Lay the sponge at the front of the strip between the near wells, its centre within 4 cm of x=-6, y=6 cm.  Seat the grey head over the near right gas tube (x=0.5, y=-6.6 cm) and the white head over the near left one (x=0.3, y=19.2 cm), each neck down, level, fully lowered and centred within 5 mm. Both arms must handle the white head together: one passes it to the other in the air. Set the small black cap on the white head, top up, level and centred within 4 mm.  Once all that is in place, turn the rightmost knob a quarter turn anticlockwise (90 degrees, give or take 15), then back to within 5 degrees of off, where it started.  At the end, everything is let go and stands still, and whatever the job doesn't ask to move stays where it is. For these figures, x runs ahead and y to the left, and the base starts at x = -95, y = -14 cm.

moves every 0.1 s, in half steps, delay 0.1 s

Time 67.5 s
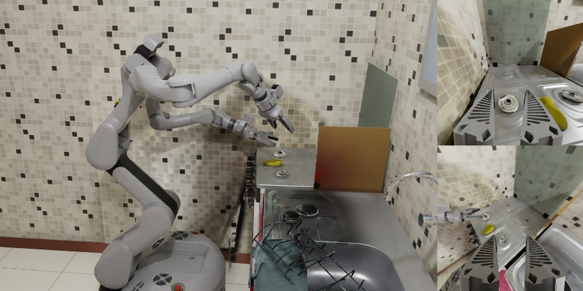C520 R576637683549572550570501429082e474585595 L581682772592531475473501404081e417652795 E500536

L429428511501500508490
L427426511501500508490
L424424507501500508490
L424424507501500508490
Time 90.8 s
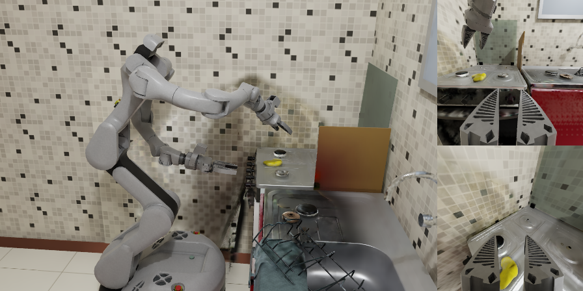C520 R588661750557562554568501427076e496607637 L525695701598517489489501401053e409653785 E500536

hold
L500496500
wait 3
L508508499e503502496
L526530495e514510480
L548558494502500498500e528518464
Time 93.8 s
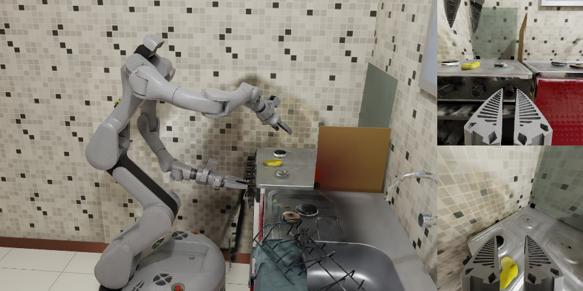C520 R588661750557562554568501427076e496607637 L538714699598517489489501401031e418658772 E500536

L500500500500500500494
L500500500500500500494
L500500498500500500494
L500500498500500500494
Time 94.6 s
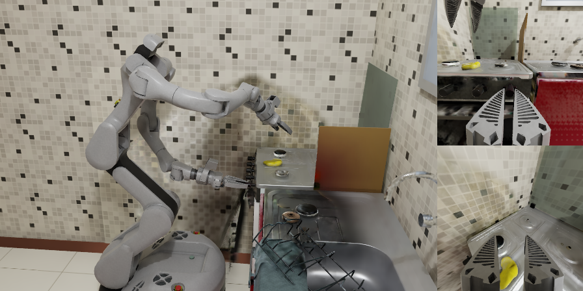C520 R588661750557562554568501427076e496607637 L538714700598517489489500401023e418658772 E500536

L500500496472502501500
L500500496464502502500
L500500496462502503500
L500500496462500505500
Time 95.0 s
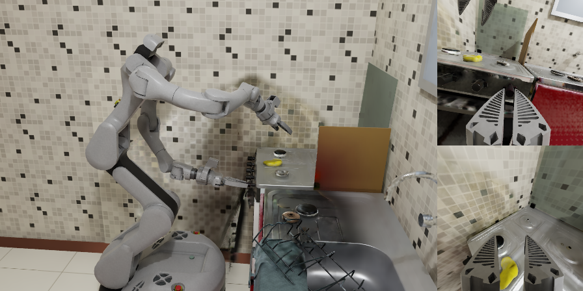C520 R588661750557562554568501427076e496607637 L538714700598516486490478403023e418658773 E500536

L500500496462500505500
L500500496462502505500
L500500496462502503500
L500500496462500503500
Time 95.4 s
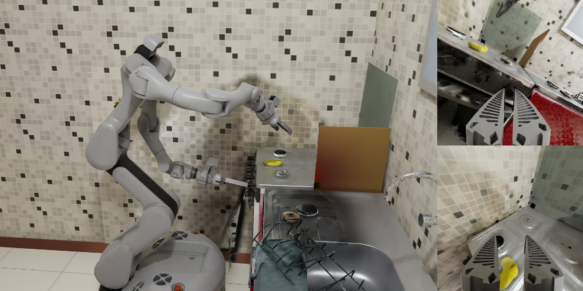C520 R588661750557562554568501427076e496607637 L538714700597514481491451413023e419658773 E500536

L500500496462500505500
L500500496462500505500
L500500496462502505500
L500500496462502503500
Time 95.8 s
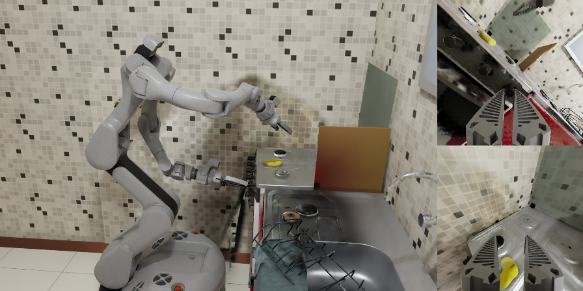C520 R588661750557562554568501427076e496607637 L538714700597511478493429430023e419658773 E500536

L500500496462500503500
L500500496462500505500
L500500496462502505500
L500500496460502505500
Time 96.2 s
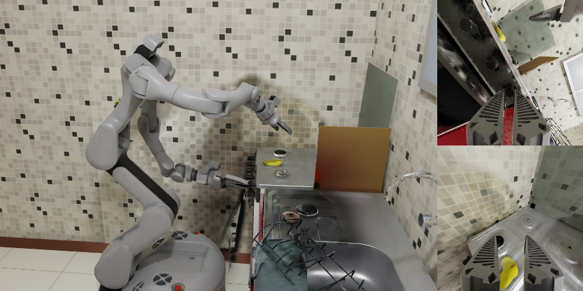C520 R588661750557562554568501427076e496607637 L538713700597507475495412453023e419658772 E500536

L500500496460500505500
L500500496460500505500
L500500496460500505500
L500500496460502505500
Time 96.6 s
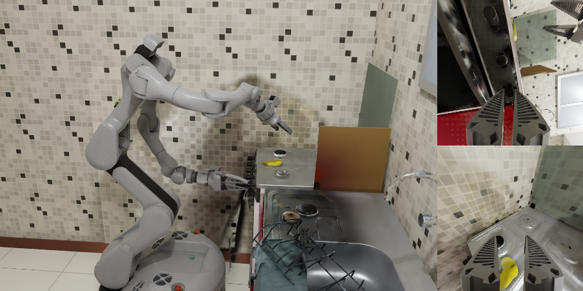C520 R588661750557562554568501427076e496607637 L538713700597503474498402480023e418658773 E500536

L500500496470502504500
L500500496480502502500
L500500496488500501500
L500500496
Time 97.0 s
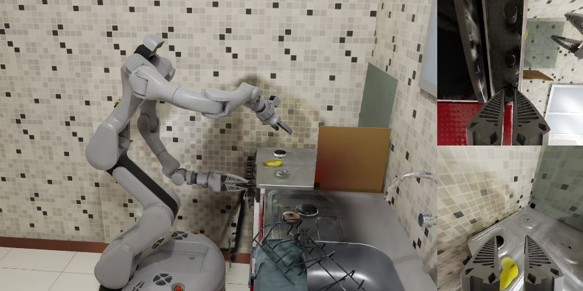C520 R588661750557562554568501427076e496607637 L538713700596500473500400499023e418658773 E500536

L500500496
L500500496
L500500496
L500500496
L500500496
L500500496
L500500496508502499500
L500500496516502498500
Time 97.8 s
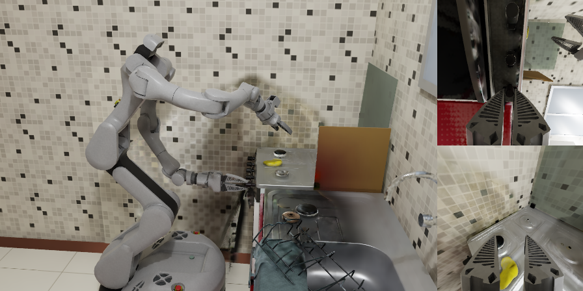C520 R588661750557562554568501427076e496607637 L538713700596500474500400499023e418658772 E500536

L500500496528500497500
L500500498536500498500
L500502498540500497500
L498502498540500497500
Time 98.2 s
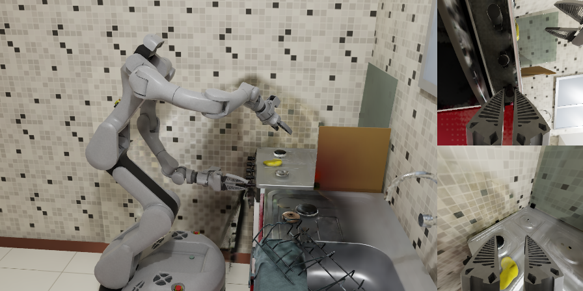C520 R588661751557562554568501427076e496607637 L538713700596503473497403478023e418658773 E500536

L500500498540500497500
L500502498540500497500
L498502498540500495500
L500502498540500495500
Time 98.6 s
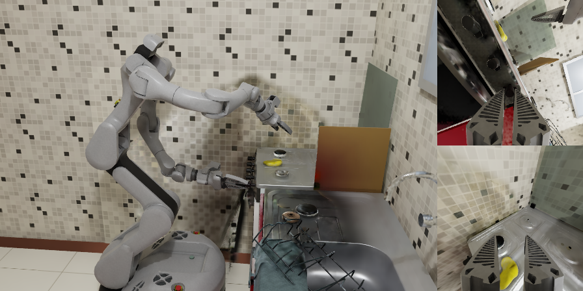C520 R588661751557562554568501427076e496607637 L538713700597508475494413450023e418658773 E500536

L500502498540500497500
L500502498540500497500
L498502498540500497500
L498502498538500495500
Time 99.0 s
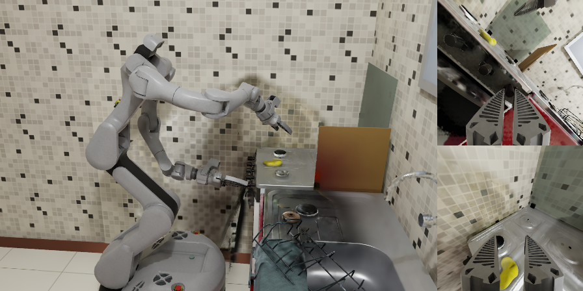C520 R588661751557562554568501427076e496607637 L538714700597512478492432427023e419658773 E500536

L500502498538500495500
L500502498540500497500
L500502498540500497500
L498502498540500497500
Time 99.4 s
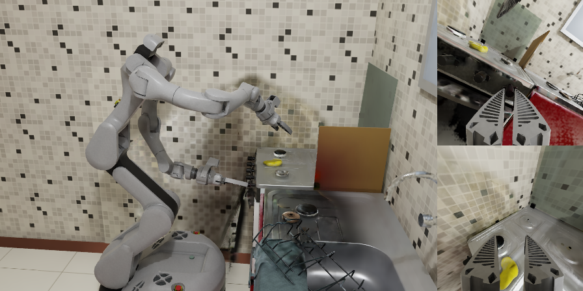C520 R588661751557562554568501427076e496607637 L538714700597514482490456411023e419658773 E500536

L498502498540500497500
L500502498540500497500
L500502500540500497500
L498502500540500497500
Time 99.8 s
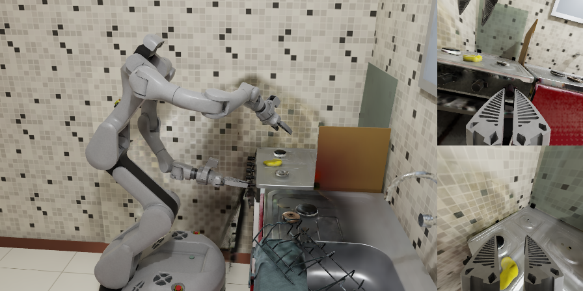C520 R588661751557562554568501427076e496607637 L538714700598516487489485402023e419658773 E500536

L498502500530500498500
L498502500520500500500
L498502498510500499500
hold
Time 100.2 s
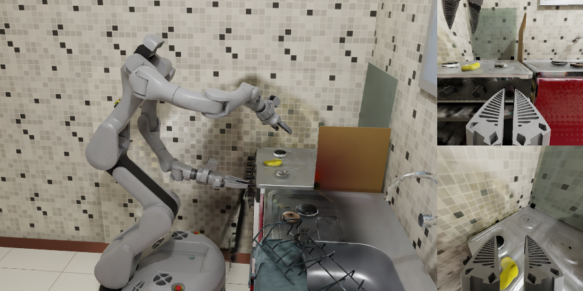C520 R588661751557562554568501427076e496607637 L538714700598516490489504401023e419658773 E500536

L498500500502500500524
L498500498500500500524
L500498498500500500515
L500498500
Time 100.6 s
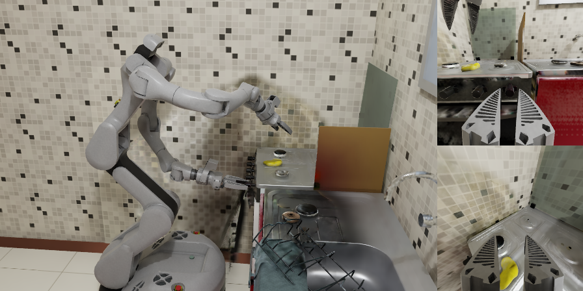C520 R588661751557562554568501427076e496607637 L538714700598516490489505401045e419658773 E500536

hold
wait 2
L488490501
L476482503
L454462506
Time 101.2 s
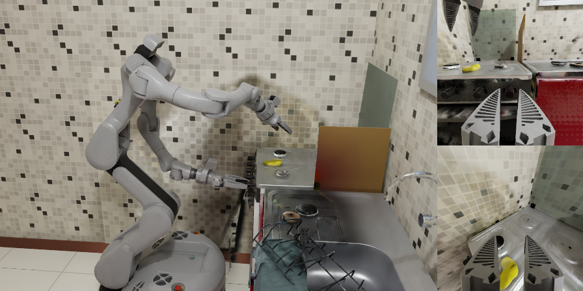C520 R588661751557562554568501427076e496607637 L537712700598516490489505401046e417657773 E500536

L438444508e420472518
L442450507e423472513
L455466508
L476484505
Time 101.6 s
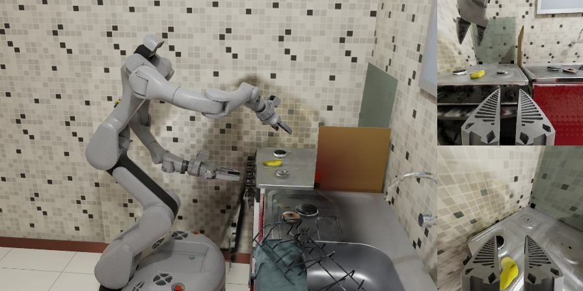C520 R588661751557562554568501427076e496607637 L527702701598516490489505401046e405653776 E500536

L490498499
L498502498
hold
hold
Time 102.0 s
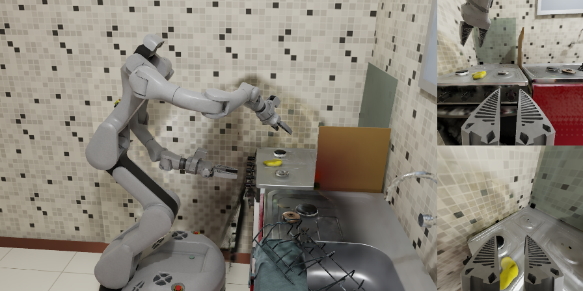C520 R588661751557562554568501427076e496607637 L525700701598516490489505401046e402652778 E500536

hold
hold
hold
hold
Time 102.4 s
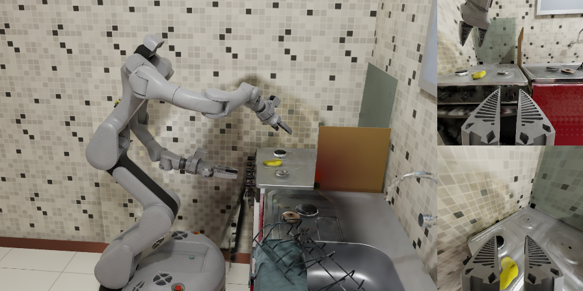C520 R588661751557562554568501427076e496607637 L525700701598516490489505401046e402652778 E500536

hold
hold
hold
hold
